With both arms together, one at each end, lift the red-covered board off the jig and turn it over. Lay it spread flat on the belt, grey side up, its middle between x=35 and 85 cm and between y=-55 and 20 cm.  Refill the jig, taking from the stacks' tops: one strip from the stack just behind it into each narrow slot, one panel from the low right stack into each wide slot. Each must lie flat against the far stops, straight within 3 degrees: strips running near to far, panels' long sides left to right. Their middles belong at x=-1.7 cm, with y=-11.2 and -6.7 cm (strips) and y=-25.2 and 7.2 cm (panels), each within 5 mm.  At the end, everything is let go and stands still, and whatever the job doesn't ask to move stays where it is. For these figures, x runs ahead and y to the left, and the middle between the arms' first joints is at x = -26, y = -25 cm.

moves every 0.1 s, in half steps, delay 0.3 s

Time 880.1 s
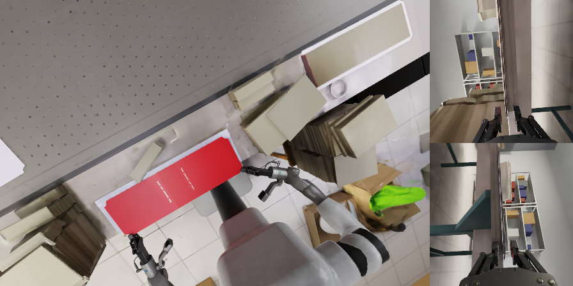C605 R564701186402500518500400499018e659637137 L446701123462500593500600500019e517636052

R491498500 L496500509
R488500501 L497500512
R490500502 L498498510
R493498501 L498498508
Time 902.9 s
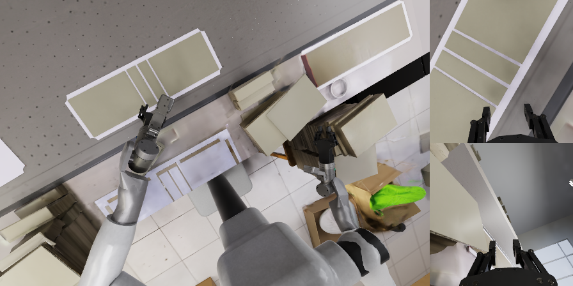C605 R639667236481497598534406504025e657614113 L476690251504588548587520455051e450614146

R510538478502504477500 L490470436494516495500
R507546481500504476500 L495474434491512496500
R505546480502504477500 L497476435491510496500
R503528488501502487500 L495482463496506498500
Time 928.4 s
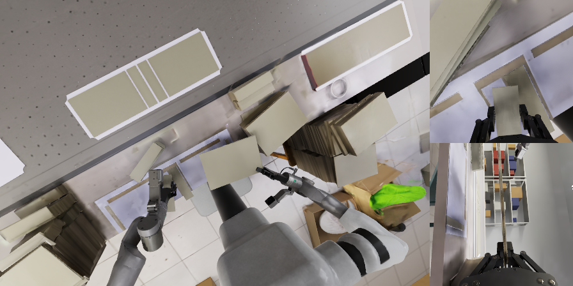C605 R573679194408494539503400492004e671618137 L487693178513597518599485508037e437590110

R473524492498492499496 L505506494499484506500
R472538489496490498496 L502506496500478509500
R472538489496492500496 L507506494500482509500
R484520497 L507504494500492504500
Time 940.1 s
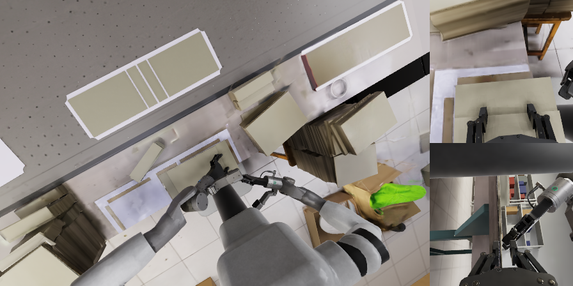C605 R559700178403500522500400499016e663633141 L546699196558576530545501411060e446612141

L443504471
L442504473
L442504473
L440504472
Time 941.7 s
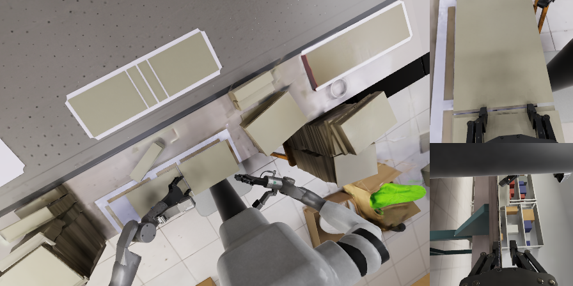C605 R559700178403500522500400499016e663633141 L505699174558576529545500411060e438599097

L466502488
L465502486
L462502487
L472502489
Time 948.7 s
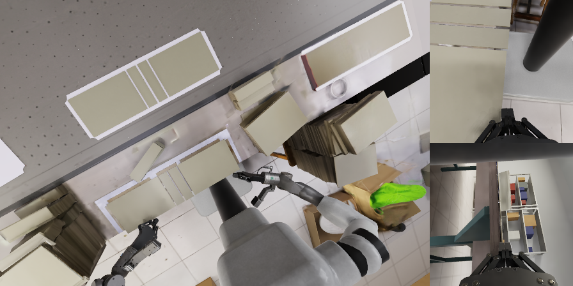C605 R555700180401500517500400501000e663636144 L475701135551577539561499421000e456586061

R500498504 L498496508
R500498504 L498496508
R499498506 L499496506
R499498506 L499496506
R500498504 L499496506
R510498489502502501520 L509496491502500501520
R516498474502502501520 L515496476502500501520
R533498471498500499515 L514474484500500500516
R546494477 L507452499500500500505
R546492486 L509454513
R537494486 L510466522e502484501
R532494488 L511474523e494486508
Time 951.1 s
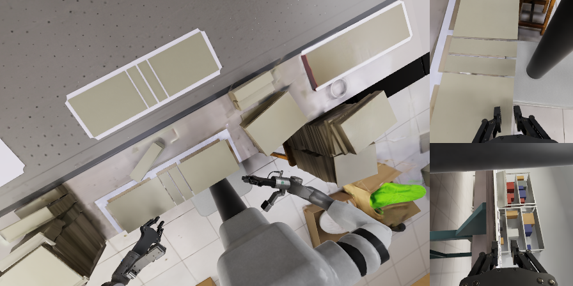C605 R567698176402500518500400500019e668628143 L480686143550576541561502421020e461581058

L503502493
L503504493
L503504493
L503504495
L502502496
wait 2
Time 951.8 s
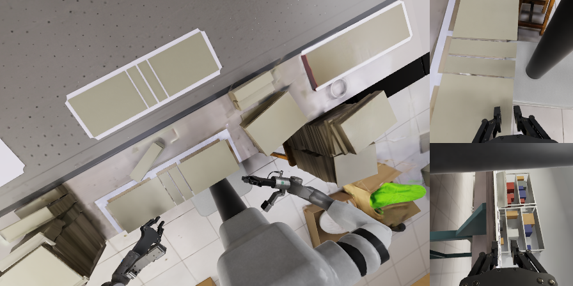C605 R567698175402500518500400500019e668628143 L480686143550576540561501421020e460581058

hold
hold
hold
hold
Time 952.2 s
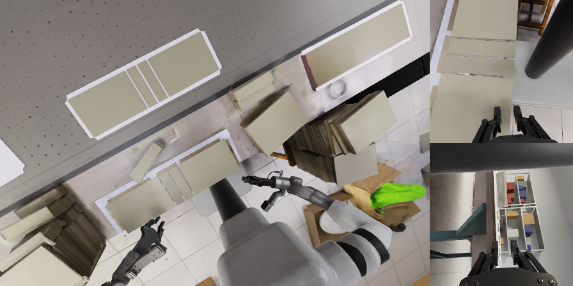C605 R567698175402500518500400500019e668628143 L480686143551577540561501421020e460580058

hold
hold
hold
hold
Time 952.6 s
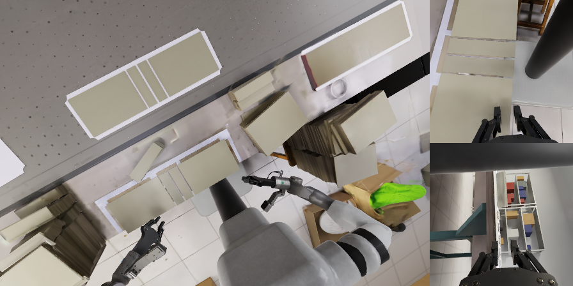C605 R567698175402500518500400500019e668628143 L480686143551577540561501421020e460580058

hold
hold
hold
hold
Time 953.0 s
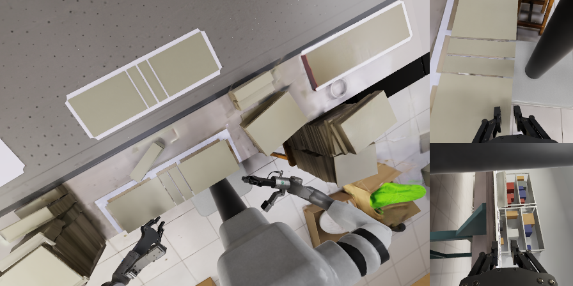C605 R567698175402500518500400500019e668628143 L480686143551577540561501421020e460580058

done
